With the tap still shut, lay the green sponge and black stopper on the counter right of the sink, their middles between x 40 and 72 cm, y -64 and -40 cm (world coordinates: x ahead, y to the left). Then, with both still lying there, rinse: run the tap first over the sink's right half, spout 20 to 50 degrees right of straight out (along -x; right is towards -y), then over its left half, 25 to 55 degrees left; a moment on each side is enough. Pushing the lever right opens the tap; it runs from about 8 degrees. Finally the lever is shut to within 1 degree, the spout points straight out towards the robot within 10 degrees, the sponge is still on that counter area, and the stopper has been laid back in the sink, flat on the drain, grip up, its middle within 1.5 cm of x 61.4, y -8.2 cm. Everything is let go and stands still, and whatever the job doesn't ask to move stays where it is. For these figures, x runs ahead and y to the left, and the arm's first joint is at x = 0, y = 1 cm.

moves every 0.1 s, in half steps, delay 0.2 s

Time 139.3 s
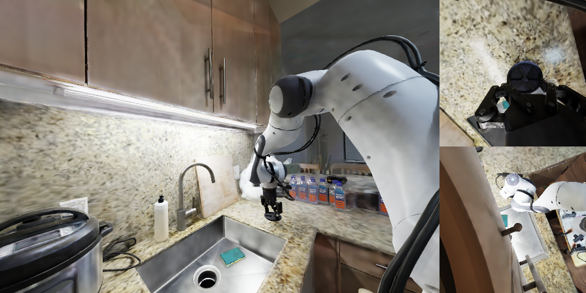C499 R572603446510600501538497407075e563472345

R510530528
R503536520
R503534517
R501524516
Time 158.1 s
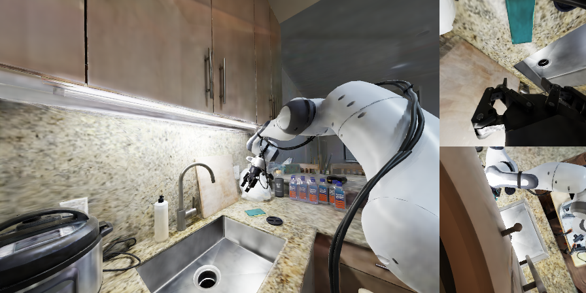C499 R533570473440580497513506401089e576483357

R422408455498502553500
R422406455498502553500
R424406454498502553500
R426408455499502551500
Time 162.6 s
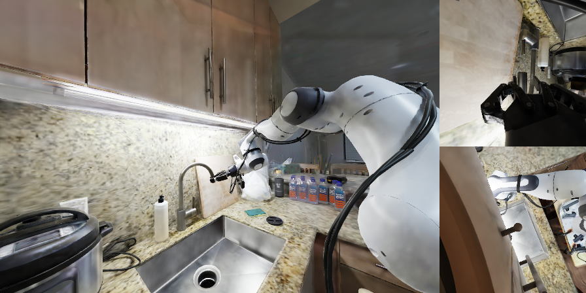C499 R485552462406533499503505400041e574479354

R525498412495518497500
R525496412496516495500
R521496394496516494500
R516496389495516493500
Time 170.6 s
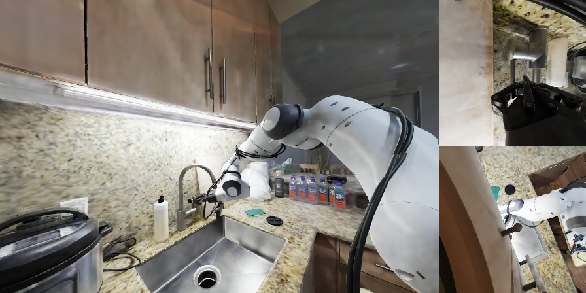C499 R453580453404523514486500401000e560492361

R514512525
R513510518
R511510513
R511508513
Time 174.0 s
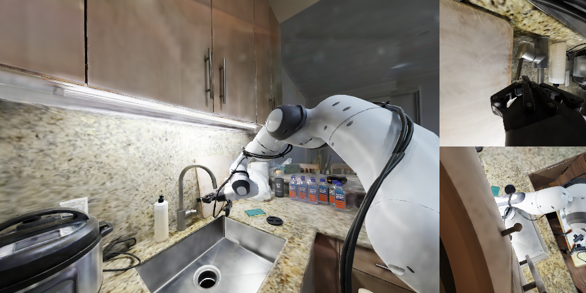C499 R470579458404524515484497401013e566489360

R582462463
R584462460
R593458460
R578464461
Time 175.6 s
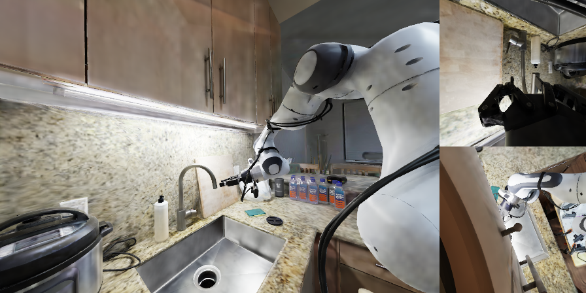C499 R499551438405529514485498401060e574461333

R442512464499504493500
R446522486500506496500
R460520491498508499488
R471520492500510500488
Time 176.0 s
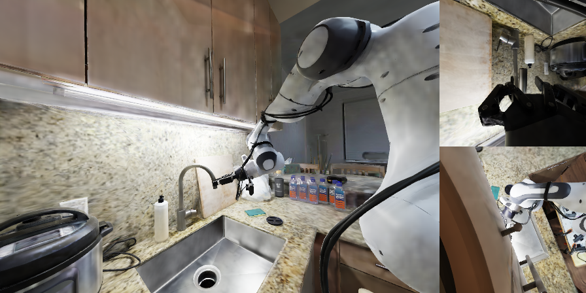C499 R489550431407534512486497401058e571458327

R479514476499512502476
R485510459499516502485
R478508433498520499486
R470504410499524497500
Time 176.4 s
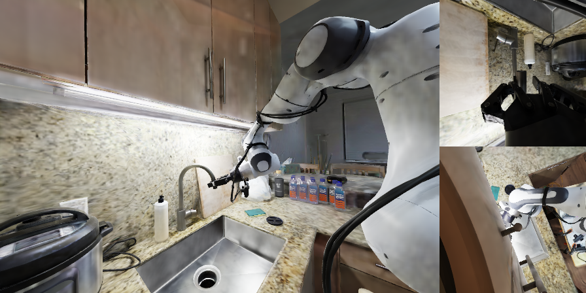C499 R485551431407533514483494402036e569458326

R474500410500520496500
R471500404501520494500
R469500408503522495500
R470502415503522495500
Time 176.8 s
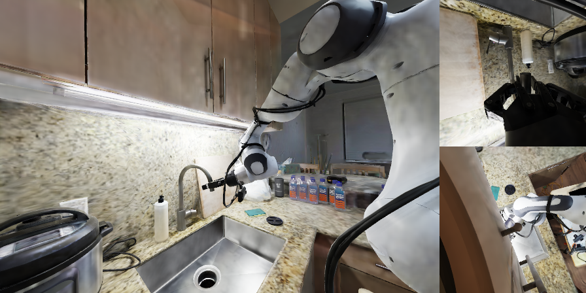C499 R478552421408532521474490404033e567455320

R462504416503522495500
R457504417500520496500
R466504431501516494500
R460506437501516494500
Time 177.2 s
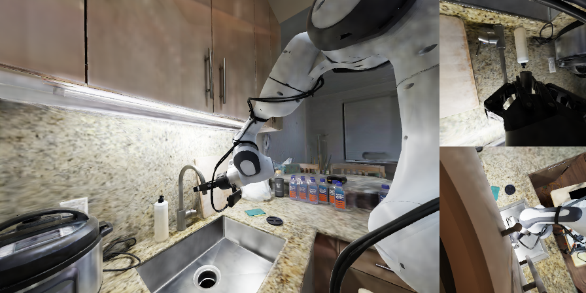C499 R468551410410532530464487408033e564453312

R462506447503516495500
R469508455503516495500
R470508462503514495500
R475508469504512493500
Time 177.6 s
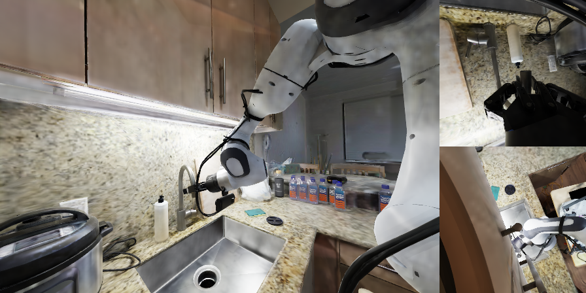C499 R461551404412532535459485410033e563453309

R479510476504510493500
R481512479502508492500
R484514483502506492500
R486516484502506492500
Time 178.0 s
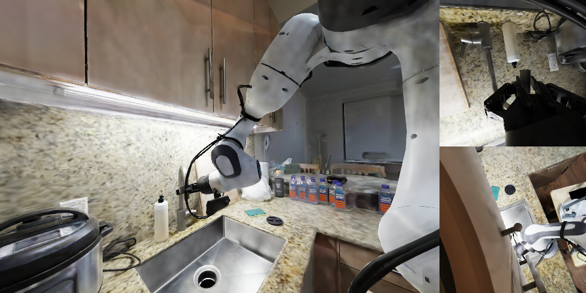C499 R456550401413531539455484412033e562453309

R485516486502506492500
R485518486502506492500
R485518486502504492500
R489518487502504492500
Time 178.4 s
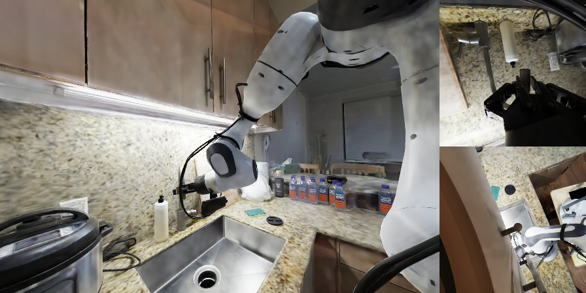C499 R453550400414531540453483413033e561453309

R495518488502504492500
R498518490502502492500
R503518490505502491500
R505518491505502491500
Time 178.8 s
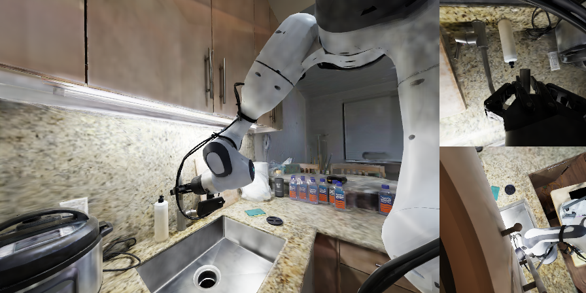C499 R451550400414531541453483414033e560453310

R505518491502502492500
R505518491502502492500
R505516491502502492500
R504512493
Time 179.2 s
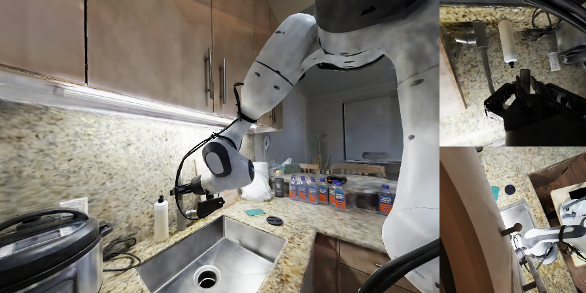C499 R451551400415532541452484414033e560453310

R504506497
R503502499
hold
hold
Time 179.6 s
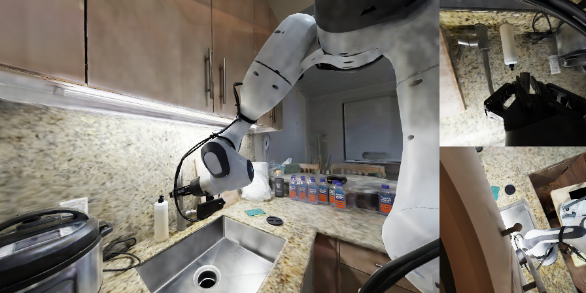C499 R452552399416534542451486414033e560453310

hold
R515500506502498501500
R529500508
R553500516503492499500
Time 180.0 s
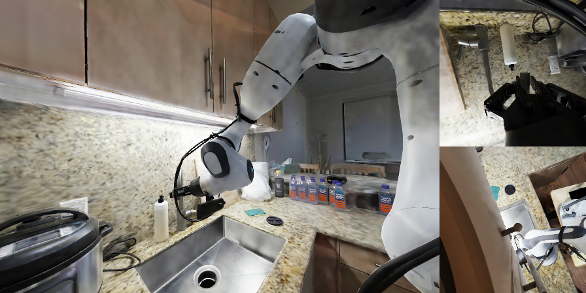C499 R452552399416534542451486414033e560453310

R570496520504486500500
R586492530504482502500
R599488540504484502500
R582484533501488503500
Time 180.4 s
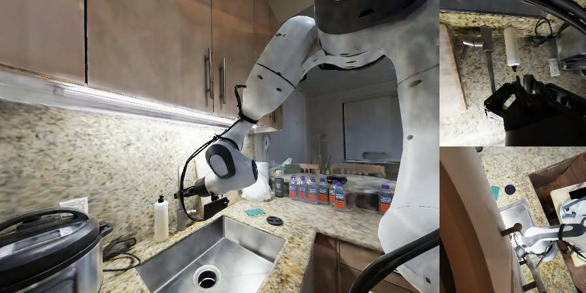C499 R458554402415535538456490411033e561453310

R574484531500488504500
R565484527500486504500
R555484519500486504506
R548484516498486504506
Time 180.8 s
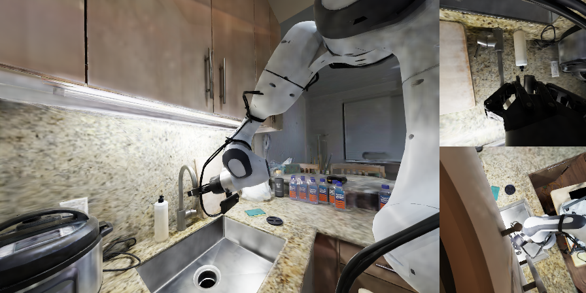C499 R470554410413535535461494408034e564453311

R544482498495490504505
R540480483494492504500
R555472467494494504507
R570464455494494504507
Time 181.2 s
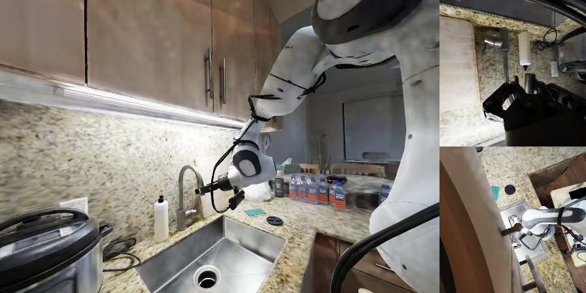C499 R476553414412535533463495407039e566452310

R575482476497498505505
R575504498499502506500
R556514504499502506500
R537534524501502507500
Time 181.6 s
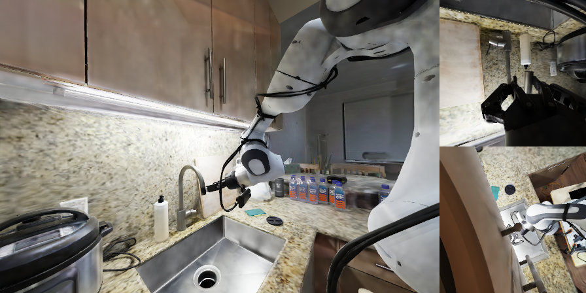C499 R485552413413534534462495408046e567452308

R521548538503502508500
R510560555503504508500
R504548549503504508500
R503550560503506508488
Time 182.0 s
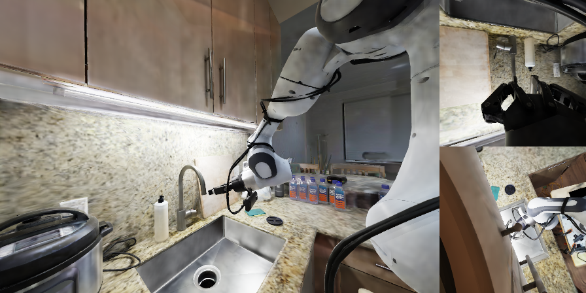C499 R490557417413533537459496409046e568453312

R502552566504506509488
R504556576507508508491
R502546562505504507500
R496550565505504507500
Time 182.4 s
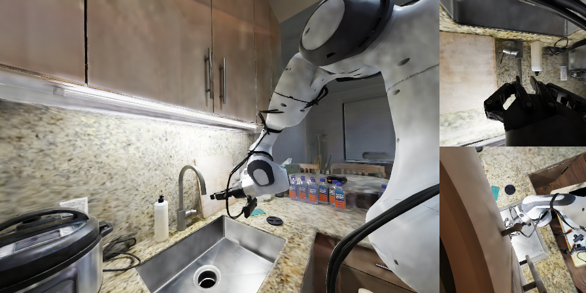C499 R491565425415532541456497410034e568456323

R489550569505506507500
R485554578507506508500
R485542560505504507500
R471542561504502506500e467548560
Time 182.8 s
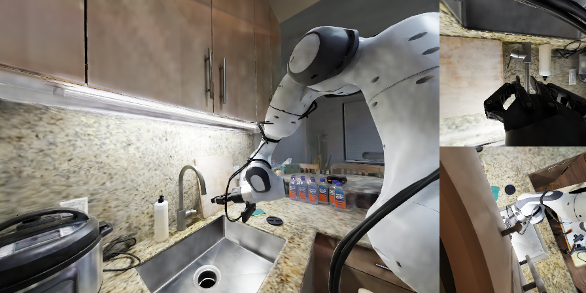C499 R491573435416529546452499412034e567463334

R455540562504502506500e456552556
R438540567504502505500
R445530550
R441530549
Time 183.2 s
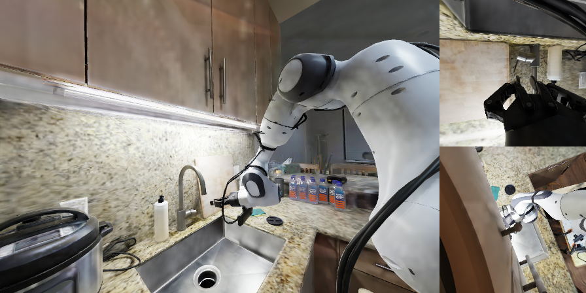C499 R487578443416527548450499413034e564468342

R442530551
R440528552e441548528
R449522542e440538516
R453522534
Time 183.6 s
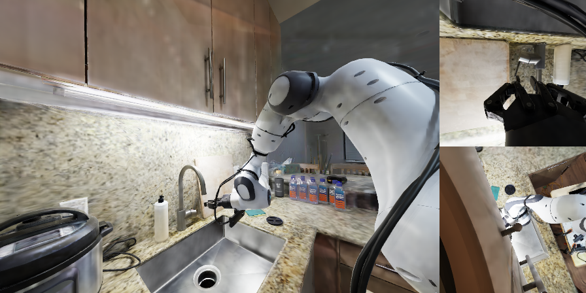C499 R478582449416525548450499413034e559474347

R456516529
R463512528
R470510527
R476510524e455522500
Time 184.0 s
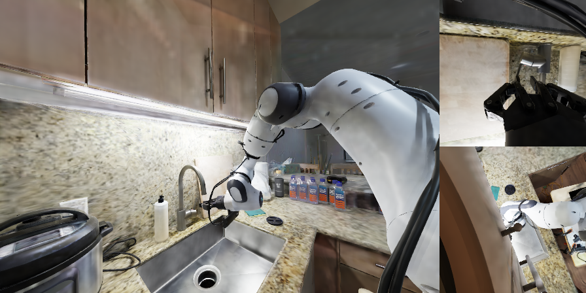C499 R471585453416525548451501413034e553479349

R484508519e456516493
R481506515
R477502510
R477500513495498504500
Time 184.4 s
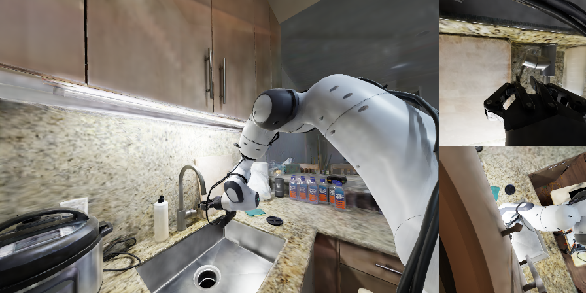C499 R469586455417526549450501413034e550482350

R481502515
R486502513e465514493
R491502509e467510490
R489500503
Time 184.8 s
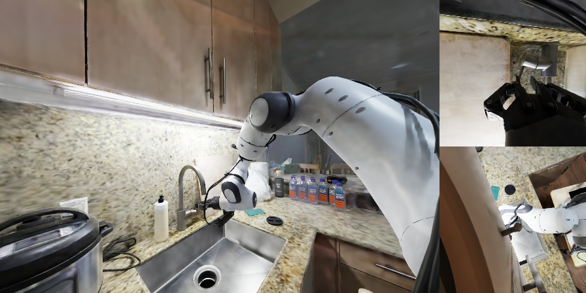C499 R467587457416526549450501413034e547483350

R488494501
R492492503
R495492504
R496494503
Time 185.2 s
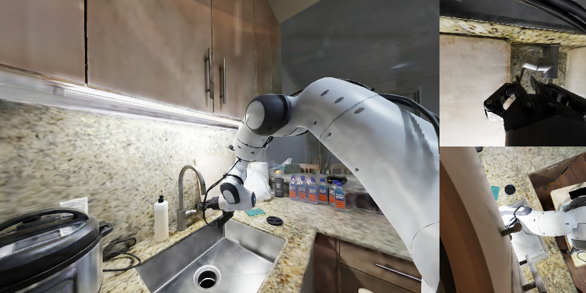C499 R466587457417527548450501413034e545484349

R496498500
R495500497
R497502496
hold
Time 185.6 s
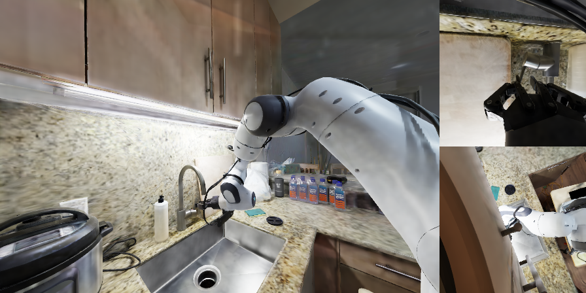C499 R466587458416526548450499413034e544484349

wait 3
R488504505
R477506515
R465510520
R459516524
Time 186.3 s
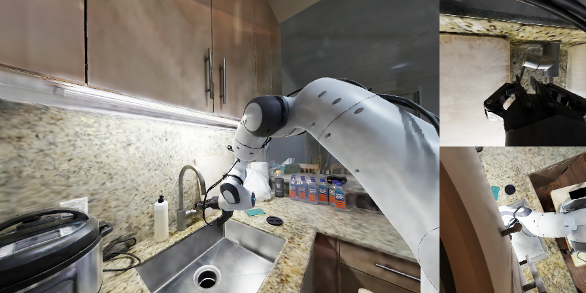C499 R465587458416525548450499413034e543485349

R467518521e469530504
R477516518e470524498
R486512513498502495500
R490506511
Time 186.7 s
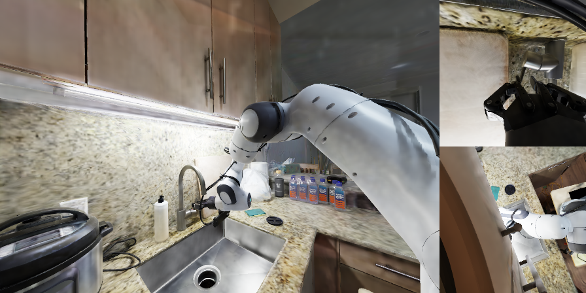C499 R460588460415525546452499412034e541488350

R492502507
R490500502
R486496493
R482492486
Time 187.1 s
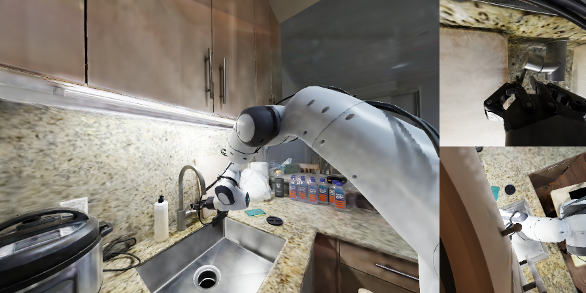C499 R459588461415525546452499412034e538490350

R478490482e479488476
R479490480e477488475
R479488476
R479488471
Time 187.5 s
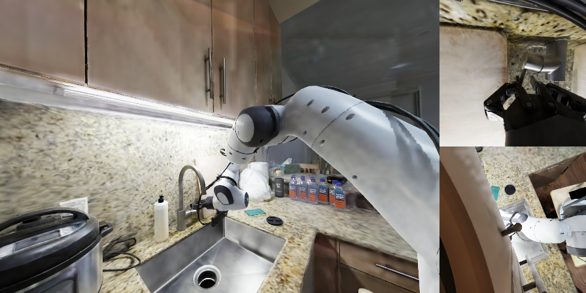C499 R457587461415525547452500412034e537490349

R482488470
R483488467
R487490469
R490492470e488480476
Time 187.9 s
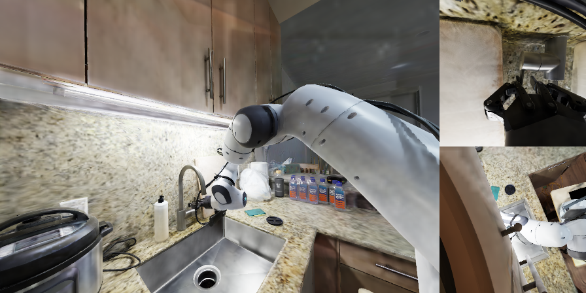C499 R455586460415525547452500412034e535489347

R494494472e490480477
R496496473
R498496474
R498496474
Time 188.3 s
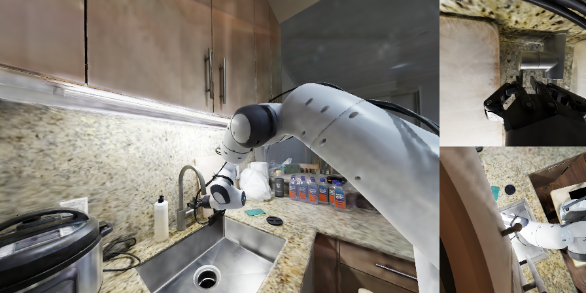C499 R454586459415525547452500412034e534489346

R498496474
R498496474
R498496474
R498496474
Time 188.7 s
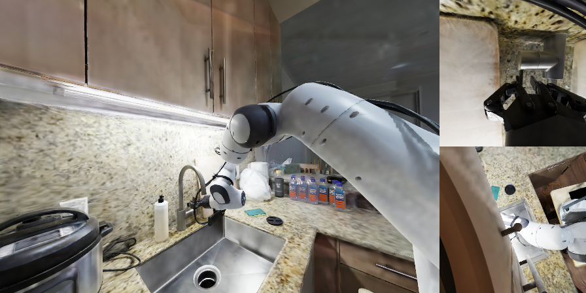C499 R454586459416525547451500413034e533489346

R498496474
R506496483
R514496494
R522496496
R528496499
R538490492
R547484483
R566474471
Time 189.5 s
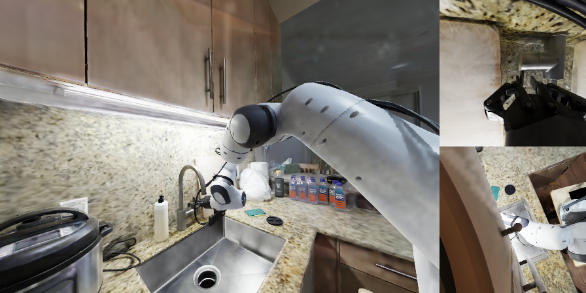C499 R456587460416526548450499413034e534488345

R584468462e533438470
R585466461e533438470
R594464461
R593464458
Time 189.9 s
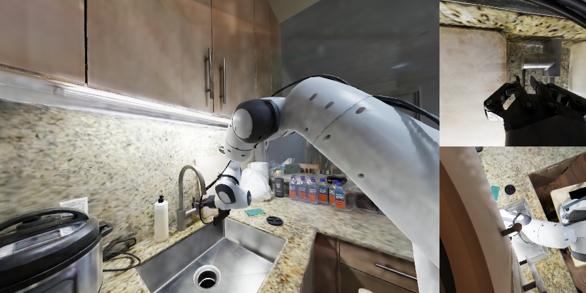C499 R465585458416526548450499413034e536484344

R599462456
R577468463
R583472466496498498509
R588476469494500495509
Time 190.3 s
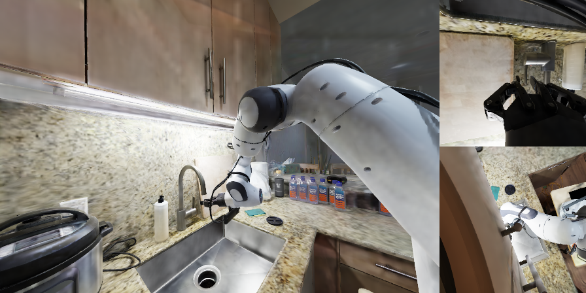C499 R478581454417527548450500413035e541478341

R598480472493500492506
R582480477494500495500
R584486480492500489500
R588494482488500485500
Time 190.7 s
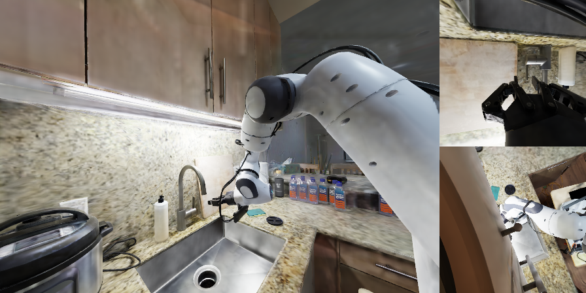C499 R490580452418532548450499414043e545473339

R598502485486500479500
R580498489489502483500
R582504493486502479512
R585512492483502476512
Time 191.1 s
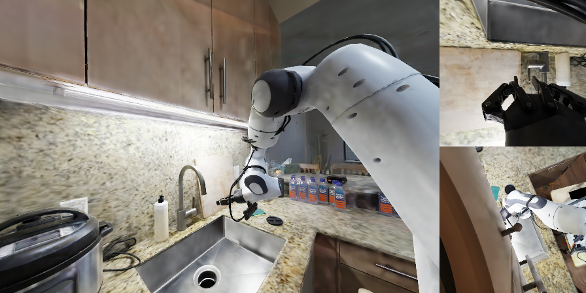C499 R502582451421541545450498414044e549470338

R589516494482502473510
R596516497481504472500
R601518500480504469500
R596516502482504470500
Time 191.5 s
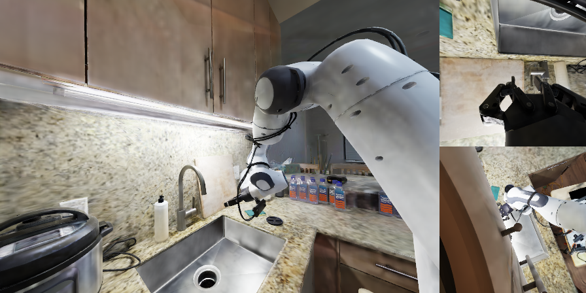C499 R514586450427555541449496414055e551469337

R596516506482504470513
R597516509482504470513
R591516511482504470510
R595518513482504469500
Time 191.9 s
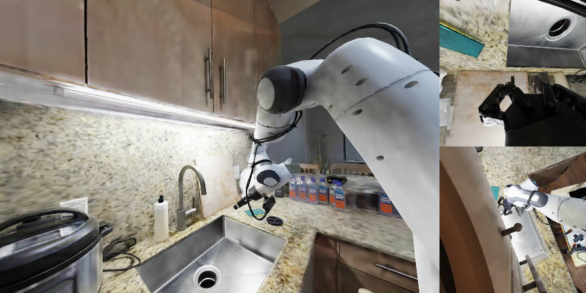C499 R526589450436568535447495415067e552468337

R598524514481506468500
R593526516482504469500
R595532520482504466512
R597536521482504466512
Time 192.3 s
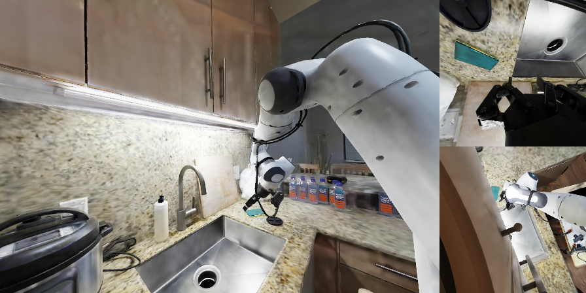C499 R539591449446579529446493416068e552469338

R591536520482504466510
R593536521482504466500
R594536519480502465500
R587534518481502468500
